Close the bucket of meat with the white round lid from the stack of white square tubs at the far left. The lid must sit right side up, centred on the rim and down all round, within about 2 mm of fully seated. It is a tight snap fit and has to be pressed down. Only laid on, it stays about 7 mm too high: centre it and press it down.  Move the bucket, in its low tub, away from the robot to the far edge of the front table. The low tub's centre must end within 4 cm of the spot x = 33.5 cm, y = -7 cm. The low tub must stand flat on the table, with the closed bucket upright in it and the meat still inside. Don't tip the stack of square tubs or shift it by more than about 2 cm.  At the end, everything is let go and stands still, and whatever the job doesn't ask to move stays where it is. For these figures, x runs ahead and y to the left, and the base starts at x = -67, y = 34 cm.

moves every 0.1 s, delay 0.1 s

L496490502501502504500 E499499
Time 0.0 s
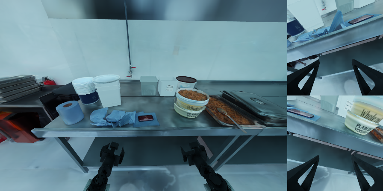C529 R576641330498533594595473512090e590649174 L454642330500534594595530489089e439649174 E500529

L492478504502503507500
L486461507503505514495
L480446510504507518495
L479439513505508520493
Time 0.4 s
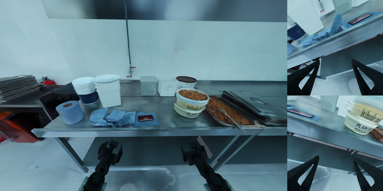C529 R576641330498533594595473512090e590649174 L452636330501535594590540484086e430647177 E500529

L478437513505508521500
L479436517506508522493e435478542
L477434520506507523495e434473547
L475432528507506524493e435469554
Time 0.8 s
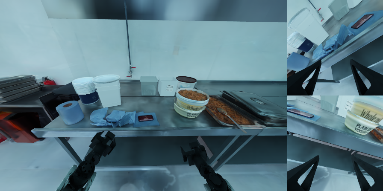C529 R576641330498533594595473512090e590649174 L444617334503531595577560478078e409641189 E500529

L475432533507505524495e437464558
L474434542508503524493e443461563
L472436548508502523500e449459566
L473444551508500520495e460463563
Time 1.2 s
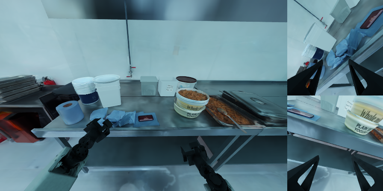C529 R576641330498533594595473512090e590649174 L437599344501526597559578479069e391632205 E500529

L477451550507499517500e470468558
L481460547506498514495e481475552
L482463545506497512500e488480548
L483466544506497511500e493483545
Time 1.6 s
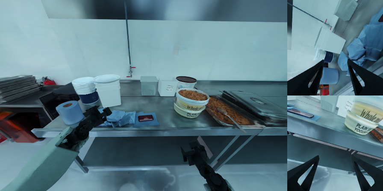C529 R576641330498533594595473512090e590649174 L430587359496520598544588483063e382623222 E500529

L484467543506497510500e496485543
L485469542505497510495e499487541
L486470540505497509495e501489539
L486470539505497509495
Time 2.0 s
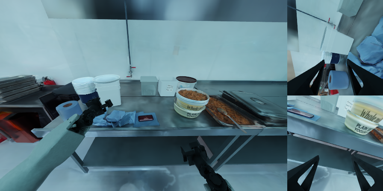C529 R576641330498533594595473512090e590649174 L425580373491516598533594488059e380618235 E500529

L486471537505497508500
L487471536504497508500
L487472534504497508500e510494533
L488472533504497508495e513497532
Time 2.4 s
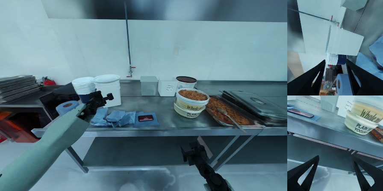C529 R576641330498533594595473512090e590649174 L421573387485511598522597492056e381614248 E500529

L490475534504497506495
L494477534503498506495
L491476533503497507500
L493479520503498504500
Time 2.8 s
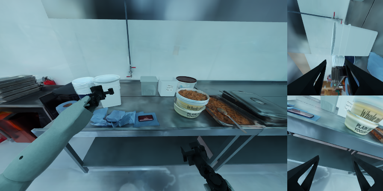C529 R576641330498533594595473512090e590649174 L415566401479506598511599497050e385612259 E500529

L495481517503499503500e512499518
L497486518502499504500e513501518
L497487521501498504500
L499488513
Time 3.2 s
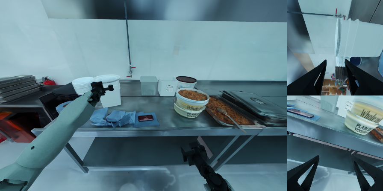C529 R576641330498533594595473512090e590649174 L413563407477503597506600498050e388610265 E500529

L498486510502500502495
L499489510502500502495
L498489511
L500490509501499502500e509501511
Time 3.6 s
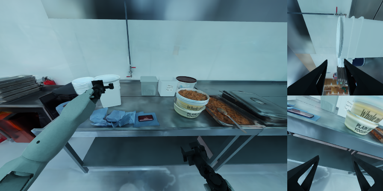C529 R576641330498533594595473512090e590649174 L412560411476502597503600499045e389609269 E500529

L501491508e509501510
L503493508
L500491508501500501500
L499490507
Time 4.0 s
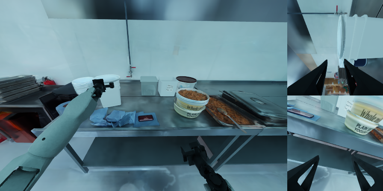C529 R576641330498533594595473512090e590649174 L411559414474501597501600499045e392609271 E500529

L501492505
L502495502
L503496501
L502496501
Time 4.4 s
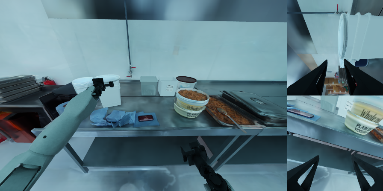C529 R576641330498533594595473512090e590649174 L410557415474501597500600499045e392608273 E500529

L503496501
L502496500
L502496500
L501498500
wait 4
L500504505
L500509509
L499518516500500501500
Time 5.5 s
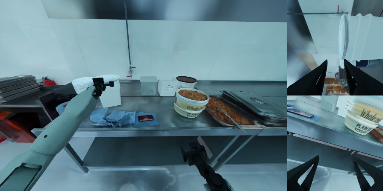C529 R576641330498533594595473512090e590649174 L410557417474499597500600501045e393609274 E500529

L500525521
L500519515
L499513515
L498507517
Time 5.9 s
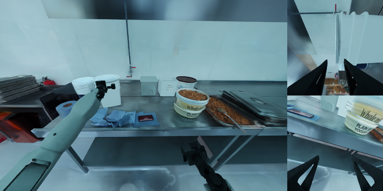C529 R576641330498533594595473512090e590649174 L411565423475500597499600500045e397610276 E500529

L496507518
L498505511
L498503509
L498502510
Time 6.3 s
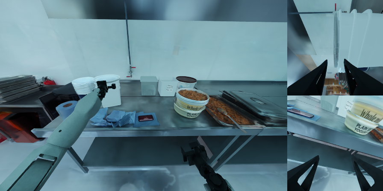C529 R576641330498533594595473512090e590649174 L409567428474500597499600500045e400610279 E500529

L499499510
L498500508
L498501508
L498501508
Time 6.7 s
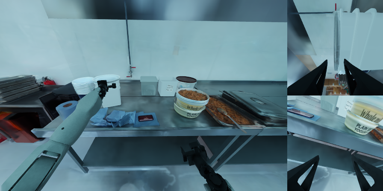C529 R576641330498533594595473512090e590649174 L408567432474499597499600500045e401609281 E500529

L499502508
L500501506
L500501503501500500460
L500501501501500500460
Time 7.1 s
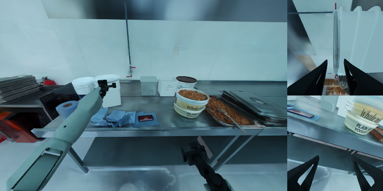C529 R576641330498533594595473512090e590649174 L408567434474499597499600501038e403608283 E500529

L500502500500500500469
L500502500499500500485
L499502500499500500485
L499502500500500500485
L499502500
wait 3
R502495500500498499500 L506491497
R503490500501496498500 L513481495
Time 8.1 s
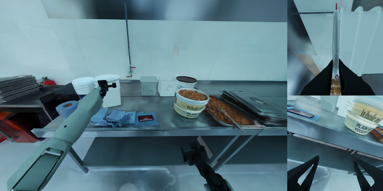C529 R576641330497533594595473512090e591649174 L408566435475498597499600501015e403608283 E500529

R506483499501493495500 L524480493499503500490
R507478499502491494500 L533478492500506500490
R506483500501493495500 L524483494502505500490
R506484500501493495500 L524488495502505500490
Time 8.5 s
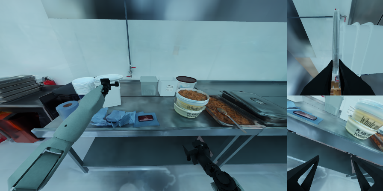C529 R578634330491532594592467520090e600647176 L417562432479501598499600499016e403608284 E500529

R504480499502491495500 L530493495502506500490
R507474499503490494500 L537496494501508500490
R509473499503490493500 L543495494501509499490
R506476498502489493500 L542498494501509499490
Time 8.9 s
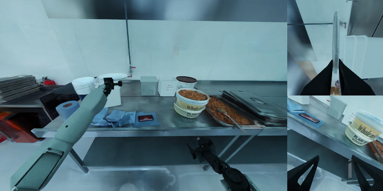C529 R581626330482531594587460529090e611643178 L428560431487500599499600499016e404608284 E500529

R506476498503489493500 L540497494501509499490
R507475499503489493500 L540498494501509500490
R507475499503490494500 L539496494502508500490
R508474500503490494500 L540495493502508499490
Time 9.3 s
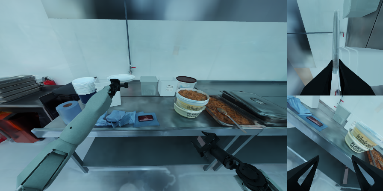C529 R584616329472529591578452540090e624637181 L444562429499502600499600498016e407610285 E500529

R509473501503489494500 L540495493501509499490
R513473504503489495500 L540497493501509500490
R516472507503490496500 L539496494501508500490
R520476512502492498500 L539494494502508499490
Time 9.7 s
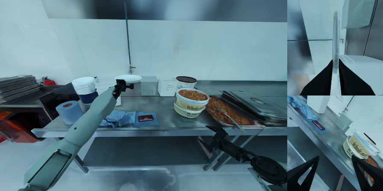C529 R588605330460528587568445549090e635631185 L459563427510502599499600498016e410612286 E500529

R522475515502493499500 L540493494502508499490
R520480515501495500500 L540493493502508499490
R518485514500496501500 L540494493501508499490
R515489513499497502500 L540494493501507499490
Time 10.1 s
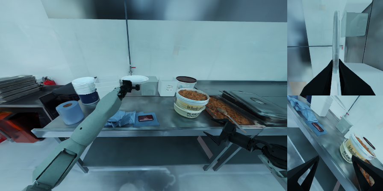C529 R597596335452527584564445554090e642627193 L475564424522502597499600498016e415613288 E500529

R517490514499499502500 L540494493502507499490
R517490515499500502500 L540494493502507499490
R517492515498500503500 L540494493502507499490
R517493515498500503500 L540495493501506499490
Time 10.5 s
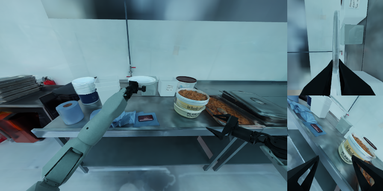C529 R602594340450527582565448556090e645626198 L488565422530502595499600498016e419614290 E500529

R517493515498501504500 L540495493501506499490
R517493515498501504500 L539495493502506499490
R517493515498501503500 L539496493502506499490
R516494515497500503500 L538497494501505499490
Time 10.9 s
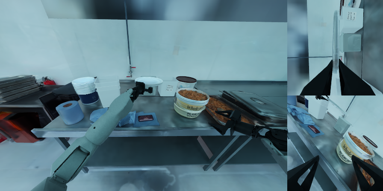C529 R609591345449526582568453557090e647625203 L503566420538502593499600498016e425615292 E500529

R516494515497500504500 L539497494501505499490
R517493516498501503500 L539497493502505499490
R517494515498501503500 L539497493502504499490
R516494515497500504500 L538498494501504499490
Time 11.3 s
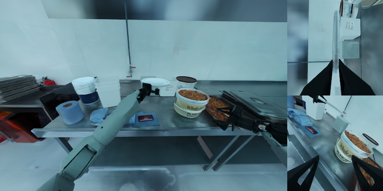C529 R615589351448526582570459558090e649623209 L518568418544503590499600498016e432616294 E500529

R517493515497500504500 L539498494501504499490
R518493515497501503500 L538497494502504499490
R517492515498501503500 L538497493502503499490
R516493515498501503500 L538499493502503499490
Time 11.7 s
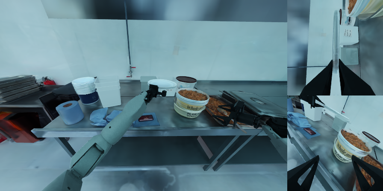C529 R621587357447527581573465559090e651621215 L532571416548503587499600497016e440616296 E500529

R517493515497501504500 L538498493502503499490
R517493515497500504500 L538499493501503499490
R517492515498500503500 L538499494
R517492515498501503500 L538498494502502499490
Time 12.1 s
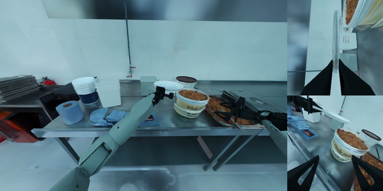C529 R628586363446527580575472560090e653618221 L548574413552504585499600497016e449617297 E500529

R517491515498501503500 L539498493502503499490
R517492515497501503500 L538500493501503499490
R518492515497501503500 L538500493
R518491514498501504500 L538499493502502499490
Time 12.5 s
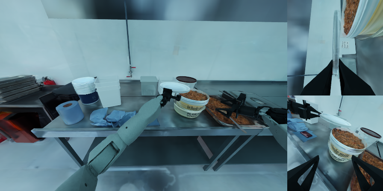C529 R634584369446528579576477560090e655614227 L562577411555504584498600497016e458617298 E500529

R518491514498501504500 L539499493502502499490
R517492515497500504500 L539499493
R517491515497500503500 L538500493501502499490
R519489515498501503500 L539498493502503499490
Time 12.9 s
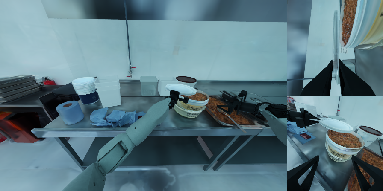C529 R639583374444528578577484561090e656611232 L575580409556504583498600497016e466617299 E500529

R518489514498501503500 L538499493502503499490
R512492509 L524496495
R510494508499501502500 L522496495
R510494508499501503500 L522495496
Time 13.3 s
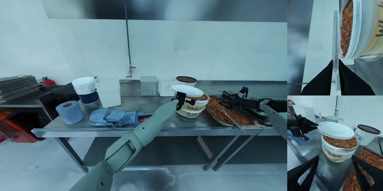C529 R645580378444527578579487560090e657608238 L587582406559503581498600497016e475615299 E500529

R511497509498500502500 L522498497501501499490e511490505
R507495505 L516495496e504490506
R507494504500501501500 L512493497
R506495504 L508491501
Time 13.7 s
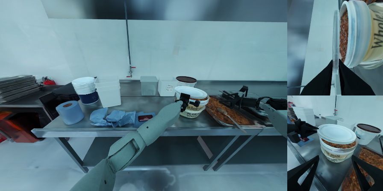C529 R647579381444528578579491561090e657606241 L595585405560504580498600497016e478613299 E500529

R506497504499500502500 L511493499
R504498504 L512495497
R504498503 L510494498e500491506
R504496503 L509494498502501499490e499489507
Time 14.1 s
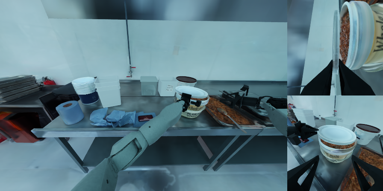C529 R649578382443527578579492561090e657605242 L597585405560504580499600497016e480612300 E500529

R505497503499500501500 L507492500
R505497503 L504492501
R504498502 L503494501
R501498500 L502494499
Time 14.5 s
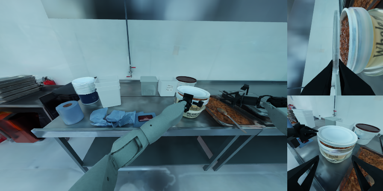C529 R651578383443527578579493561090e657605244 L600585405561503579498600497016e481610301 E500529

L502493499e498494504
L502492499e497494504
L500491500
L498493501
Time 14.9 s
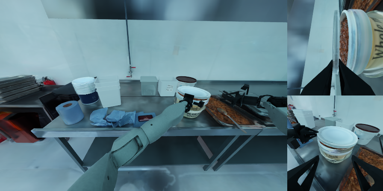C529 R651578384443527578579493560090e657604244 L602585404561503579499600497016e481609302 E500529

L499496501
hold
hold
hold
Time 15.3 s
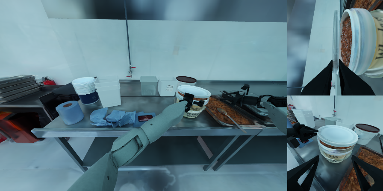C529 R651578384443527578579494560090e657604244 L601584404561502579499600498016e481609302 E500529

hold
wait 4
L501505498
L501510496
L501513496
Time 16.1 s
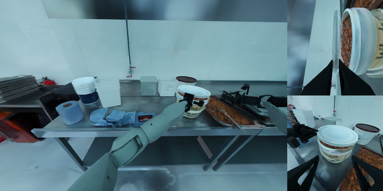C529 R651578383443527578579494561090e657604244 L601583404561501580499600499016e481609302 E500529

L500515497
L500510498499500500514e494499502
L500505499500500500507e494495504
L495500497500500501506
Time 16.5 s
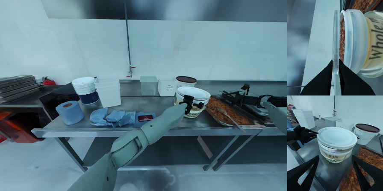C529 R651578383443527578579494561090e657604244 L602588403561501580500600499020e479610301 E500529

L492498494
L486500487
L481502483499501500500
R497499506499501498491 L473503488499503500508
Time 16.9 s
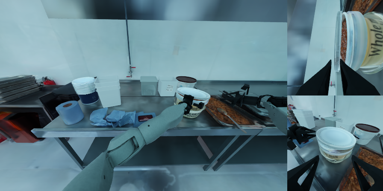C529 R651578383443527578579494561090e657604244 L599584399561500579500600500023e474610302 E500529

R493499512497501497491 L466506497499505501508
R488496520496501495476 L462505503499505502514
R492492516498501496481 L472506505499502502510
R493490518499501495490 L475505503499503501506
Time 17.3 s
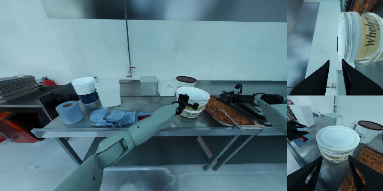C529 R646579388444534576579494561065e657602248 L587583398565499576500600501036e462612302 E500529

R495491515499501496500 L489504498498503500500
R489496522497501495484 L483503497498504501510
R486492527497501495484 L473503500499505501510
R481496533496500494478 L464503503499506501514
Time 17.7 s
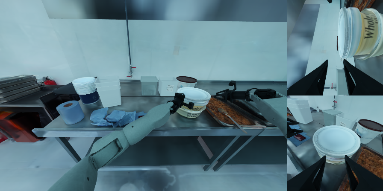C529 R644578394448541575579491560047e656598255 L582582396570500572500600500044e455612302 E500529

R478495535496500494488 L458502507499505501509
R476497536496500494484e483488539 L461504505499505501514
R475498537496500495491e481488540 L463505503499505501510
R475499537496500496488e478489539 L466503500499506501514
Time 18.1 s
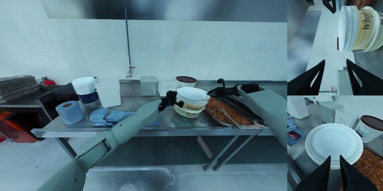C529 R637580406452550572579488561022e651595267 L567580398575499566500600501061e442611300 E500529

R476500536496501496494 L465502501499506501510
R483497523 L477504502499503501506
R485497519499500499500 L479505502499502501510
R489502519499500498500 L481504500499504501509
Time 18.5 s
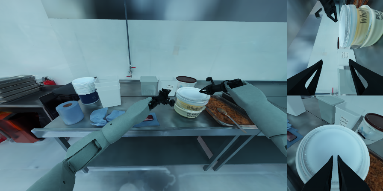C529 R629581417455556569578488561012e644591279 L554579400578499562500600501074e432610298 E500529

R489506520498500497500 L481503498499504501506
R488500513 L485506501
R490499510499500500488 L488504501499501501510
R493500510499500499488 L491505499499503500509
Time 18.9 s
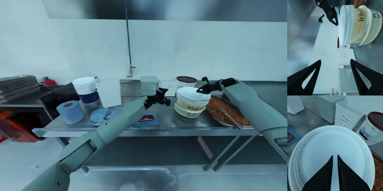C529 R626583422456559568578487561007e640589284 L549578400581500559500600501082e428609297 E500529

R494501511 L491505499499503500506
R493500510 L490505500
R491501508500500499500 L490505500
R492503508 L492505500499502501500
